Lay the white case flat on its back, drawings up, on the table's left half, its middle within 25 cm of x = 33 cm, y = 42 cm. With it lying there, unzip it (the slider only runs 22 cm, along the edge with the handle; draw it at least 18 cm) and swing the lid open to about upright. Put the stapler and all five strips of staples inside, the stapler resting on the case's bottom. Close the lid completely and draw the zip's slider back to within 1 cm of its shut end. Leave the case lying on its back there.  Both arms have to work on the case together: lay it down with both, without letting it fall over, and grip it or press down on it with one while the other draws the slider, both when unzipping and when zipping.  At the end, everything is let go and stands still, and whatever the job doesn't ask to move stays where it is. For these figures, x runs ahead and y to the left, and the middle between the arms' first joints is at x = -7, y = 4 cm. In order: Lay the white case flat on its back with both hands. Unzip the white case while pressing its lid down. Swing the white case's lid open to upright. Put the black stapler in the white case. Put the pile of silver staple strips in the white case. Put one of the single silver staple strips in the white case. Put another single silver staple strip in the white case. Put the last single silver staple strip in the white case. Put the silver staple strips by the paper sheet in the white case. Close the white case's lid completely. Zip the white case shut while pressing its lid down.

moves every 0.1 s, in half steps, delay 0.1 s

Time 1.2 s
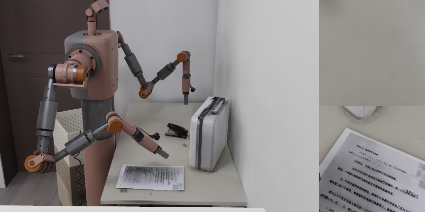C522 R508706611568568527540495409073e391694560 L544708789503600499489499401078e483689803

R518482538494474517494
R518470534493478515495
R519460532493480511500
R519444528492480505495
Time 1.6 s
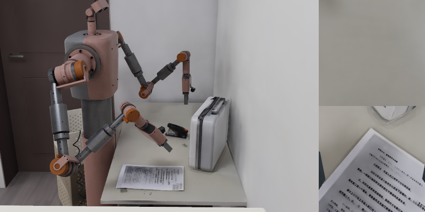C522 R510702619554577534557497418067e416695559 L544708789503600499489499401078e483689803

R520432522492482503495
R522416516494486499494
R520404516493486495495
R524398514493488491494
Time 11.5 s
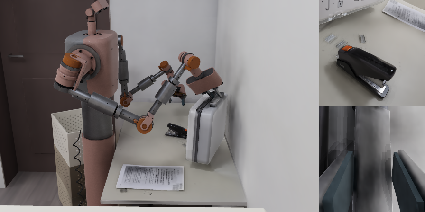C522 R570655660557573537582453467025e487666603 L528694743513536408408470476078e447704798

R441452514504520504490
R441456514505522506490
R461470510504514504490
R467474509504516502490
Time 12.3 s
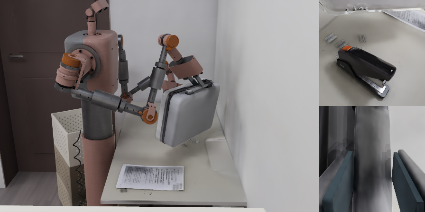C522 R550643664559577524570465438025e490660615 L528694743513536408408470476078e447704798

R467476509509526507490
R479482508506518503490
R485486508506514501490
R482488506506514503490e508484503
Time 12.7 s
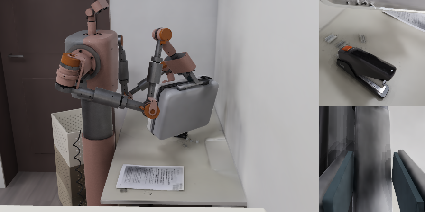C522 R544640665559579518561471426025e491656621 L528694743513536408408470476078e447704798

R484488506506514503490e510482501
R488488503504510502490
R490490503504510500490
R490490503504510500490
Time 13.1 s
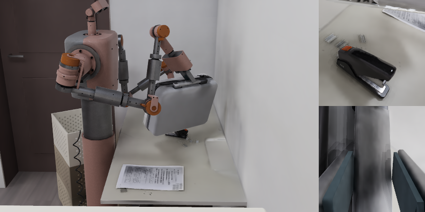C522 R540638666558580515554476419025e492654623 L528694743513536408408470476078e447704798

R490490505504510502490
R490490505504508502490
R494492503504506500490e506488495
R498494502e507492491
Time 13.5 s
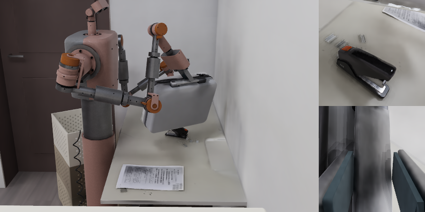C522 R538637666558581512549478416025e492652625 L528694743513536408408470476078e447704798

R502496500
R502496500
R502496502
R502496502
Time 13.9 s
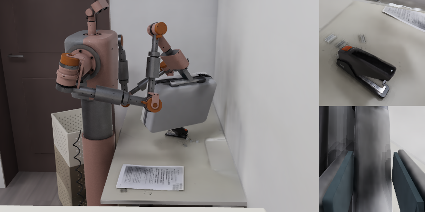C522 R538637666558581512549478415025e492652624 L528694743513536408408470476078e447704798

hold
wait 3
L501504490498502498500e498500496
L504512459491508495500e499502488
L506522421483516492500e500502478
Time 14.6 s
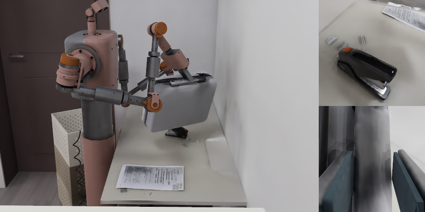C522 R538637666558580513548478415025e493651624 L528695742512535407407471477078e447704797

L503534391479520488500e501502472
L497542374477520488500e501502466
L489544368479518490500e500500464
L482544377483514490500e499500468
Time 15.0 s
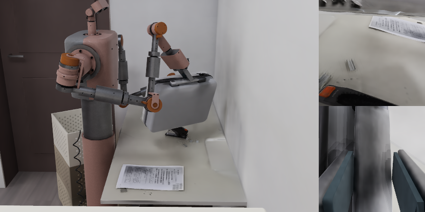C522 R538637666558580513548478415025e493651624 L529702719502520402402480494078e448705792

L480536400487510491500e499500474
L484524437492506497500e500500484
L491510475e501500494
L498504496
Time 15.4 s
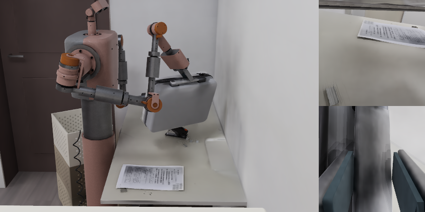C522 R538637666558580513548478415025e493651624 L526708701496512401401485502078e447705787

hold
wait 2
L502488496
L503476494
L505472493e516500537
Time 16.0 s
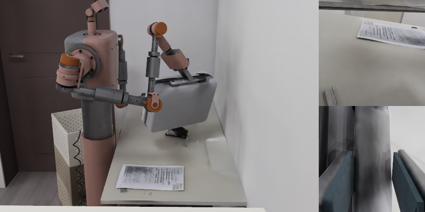C522 R538637666558580513548478415025e493651624 L526708701496511401401485502078e447705787

R498504502502502502490 L502476504504502502500e524498558
R497506506506504503490 L498484518508506501500
R495508509506506503490 L500484522506506499500
R495508509506506501490 L500482520506506501500
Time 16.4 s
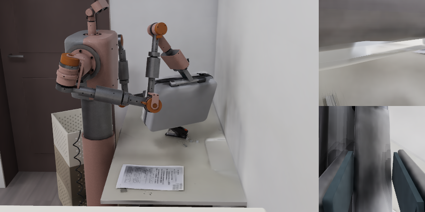C522 R538637667558581513546481413025e492652624 L526702702494514401402483504078e452704795

R495508509506504501490e500506496 L498484524506506501500e527490546
R495508509506504503490e499504494 L499486526506506499500e525490550
R495510509508506503490 L499490528508506501500
R493510511508506503490 L499488526508506501500
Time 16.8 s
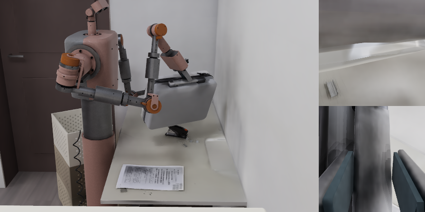C522 R537638669557580515543487411025e491653625 L526701708490520403402480506078e456702803

R493510511506506503490 L499488526506506501500
R493510511506506503490 L499488526506506501500
R495510509506504501490e499506492 L498488524506506499500
R495510509508504501490e501506488 L500488524506506499500
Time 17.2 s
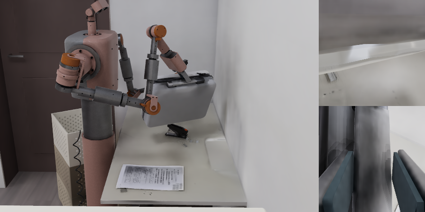C522 R536640671557580517539492408025e490655626 L526700714485526405403478509078e461700808

R495510509508506503490 L500488524506508501500
R493510509506506503490 L501486526506508501500
R493510511506506503490 L501486526506506501500
R493512511508504503490 L498486524506506501500
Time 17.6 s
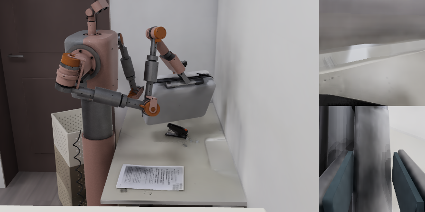C522 R535641672557580519535498406025e490656626 L526699719481531407404476512078e465698811

R493512511508506503490e497508492 L499488526506506501500
R495510509506504501490e503502488 L500488520504506502500
R497508506504504502490 L502486520504506502500
R495510509506506503490 L502486522506508501500
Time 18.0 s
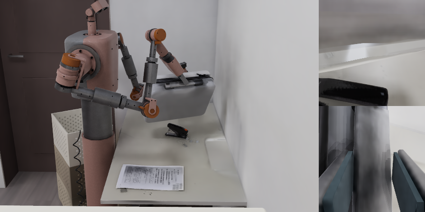C522 R534643674556580522530505405025e488658625 L526697725476536410405474515078e469695815

R493510511508506503490 L500486524506508501500
R493512511508506503490 L500486524506506501500
R493512511508506503490e499506490 L502484524506506501500
R493512511508506503490e502504484 L502484524506508501500
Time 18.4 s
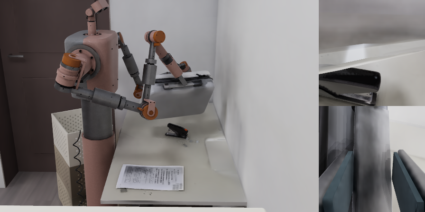C522 R533644676555580524526511404025e487660627 L526695731471541414406471518078e474691819

R497508506 L502488516504506502500
R495508509504504502490 L502488516504506502500
R493510511506504503490 L502486520506506501500
R493512513508506503490 L504484524506506501500
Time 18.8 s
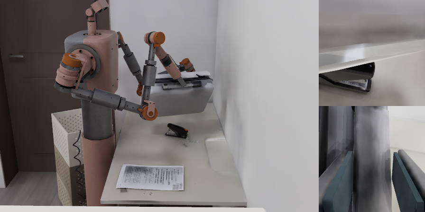C522 R532646678555579526522517404025e487662625 L527694735467545417407468520078e479687821

R493512513508506503490e497510488 L504484524506508501500
R491514513508506503490e500508484 L504484524506508501500
R493512511508506501490 L502486522506506501500
R493514513508506501490 L502488522506506501500
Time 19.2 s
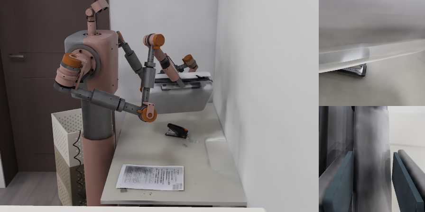C522 R531648680555578529516523404025e486664624 L527691741462549422409465522078e483683824

R491516515508504503490 L502490524506506501500
R492518517508504503490e495512490 L503490526506506501500
R492518517508506501490e497510486 L503490526506508501500
R493518515508506501490 L503490526506508501500
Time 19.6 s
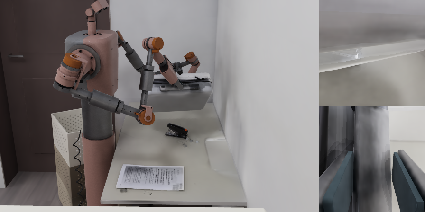C522 R529651683555577531513529405025e483667624 L528690746459553426410462523078e487680826

R494516517506504501490 L502490522506506501500
R492518517506504501490 L502492522506504499500
R490522519508504503490e495512486 L500494524506504499500
R490522521508504503490e496512482 L501496526506506501500
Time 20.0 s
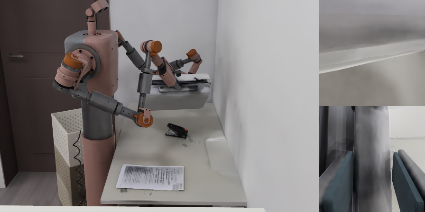C522 R528654687556576534509535407025e481670624 L528690752455558432412460524078e490675828

R492522519506504501490 L502496524506506501500
R492522521506504501490 L500496524504504500500
R492522521508504501490 L501496526504504500500
R493516515e502504482 L500496516
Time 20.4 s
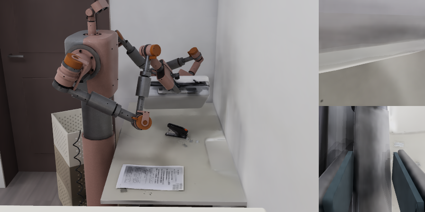C522 R526658691556574536505541409025e479673622 L529690758452561437413457525078e492672830

R493516513504502500490e508500475 L499498512502504500500
R496520517504502500490 L500500516504504500500
R492522521504502502490 L498500522504504500500
R492522521506502501490 L498500522504504500500
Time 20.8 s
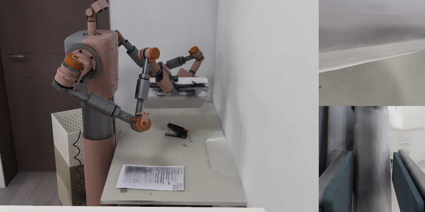C522 R525661694557573538503544410025e478675620 L529690763451563440414456525078e493670832

R492522521506502499490e496510484 L500502520504504500500
R492524519506502499490e500506480 L500502520504504500500
R492524519504502500490 L498500520
R494518517504502502490 L498500516502502500500
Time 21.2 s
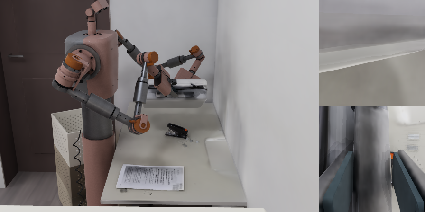C522 R524666698557571540502548413025e476678618 L529691768450566444414455524078e493668834

R494518517504502502490 L498502516504504500500
R492522519504502500490e499504486 L500500518504504500500
R490522521506502499490e502502482 L498502520
R492524519504502500490 L498502518502502500500
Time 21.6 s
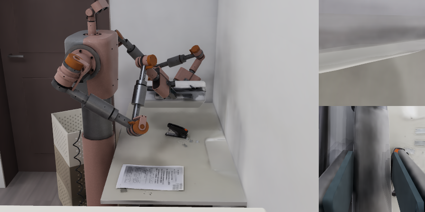C522 R522669702558570542500552414025e474680617 L528692773448568448415454524078e493667835

R494524519504502502490 L498502518504504500500
R492522521506502501490 L498502518504504500500
R492522521506502499490e497504488 L498502520504504500500
R492524521504502500490e503500486 L498502520
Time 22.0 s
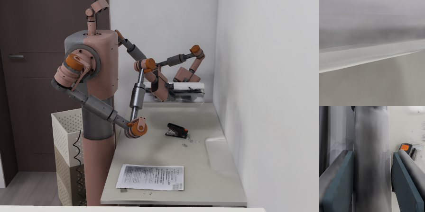C522 R521673706559568544499555417025e472682616 L528693778448570451415453524078e493666837

R492522519504502500490 L500502518502502500500
R492522519504502500490 L500502516504504500500
R492524519504502500490 L498502516504504500500
R492524521506500501490e501502490 L498502518504502500500
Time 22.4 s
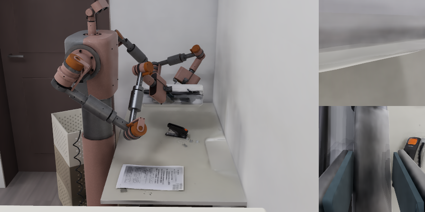C522 R519677710560566545498558419025e471683615 L528694782447571454415452523078e493665839

R492524521506502501490e505498487 L498502518504502500500
R494524519 L498502516504504500500
R492522519504502500490 L500504516
R492522519506502499490 L500502516502502500500
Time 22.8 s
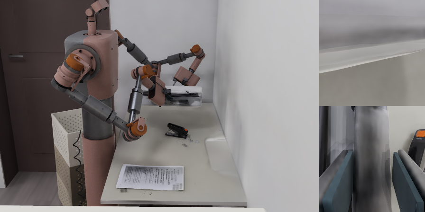C522 R518682714560564547496562422025e470684614 L528696787446574459416451522078e493663840

R492522519 L498502516504502500500
R492524519504500500490e496506496 L497504514504502500500
R492524519504500500490e494506497 L497506514502502500500
R492524519504502502490 L498506516502502500500
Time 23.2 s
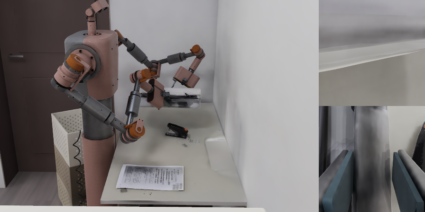C522 R517685717561562549495565424025e468686613 L527696791446575462416450522078e493662842

R492524519504502502490 L498504516504504500500
R492524519504502500490 L496504517
R492526519504500500490 L495506515502502500500
R491520515504500500490 L497504510
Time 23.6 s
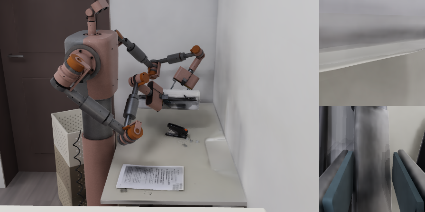C522 R515690722562560551494568427025e465689614 L527698796446577466416450521078e492661843

R493520513 L497504510502502500500
R492524517504500502490 L495506513504502500500
R492524519e463522510 L495508513
R492524517504500500490e457524512 L495508513502502500500
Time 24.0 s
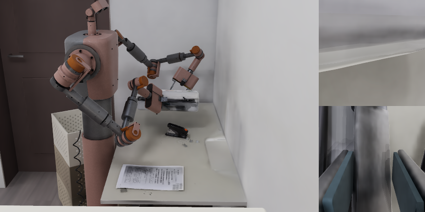C522 R514694725562558552494570429025e461691614 L526700799446578469416449519078e491661845

R492526517506502499490 L495508515504502500500
R490526519 L495508515
R492524519504500502490 L495506513502502500500
R492524517e465518510 L495508513502502500500
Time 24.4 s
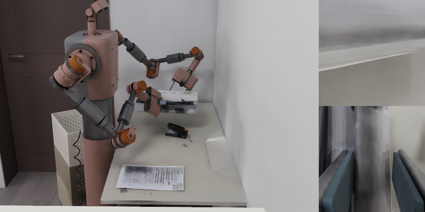C522 R513698728563557553493572431025e455695616 L526702802446579471416449519078e490661846

R492526517504500500490e457520512 L495510513502502500500
R492526517 L493510513502502500500
R492526517504500500490 L493510513502502500500
R492526517 L493510511502502500500
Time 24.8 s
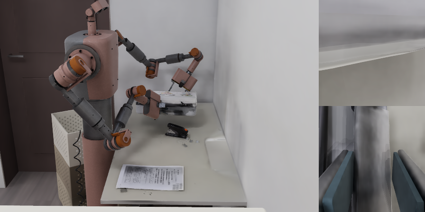C522 R512704732563555555493575434025e448698618 L525704806446580474416448517078e489661848

R492526517504500500490e461514512 L493510513
R493520513e459514514 L495508509502502500500
R491520513 L495508509
R491522515504500502490 L493510511502502500500
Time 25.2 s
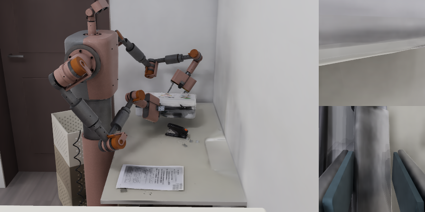C522 R511708735563553556493576435025e443700619 L524706809446581476416448515078e488661849

R492524519 L493512513
R492526517504500500490e463510512 L493512513502502500500
R492524517e457512514 L493512513
R490524517506500501490 L493512513502502500500
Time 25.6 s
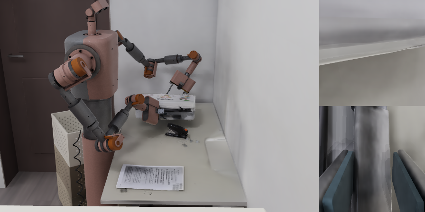C522 R510713738564552557494577437025e438701621 L523709812446581479416448514078e486661850

R491516515 L495508509
R493518515 L495510509
R494520517504500500490e469506513 L495514511502502500500
R492522517506500499490e461506514 L493514513504502500500
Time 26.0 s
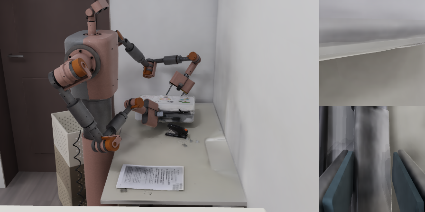C522 R509717740564551558494578438025e434702622 L522711814446582480416448513078e485661851

R490524517506500501490 L493514511
R491522515 L493514511502500500500
R493522509504500502490 L497516506
R494524505e474504505 L498522500
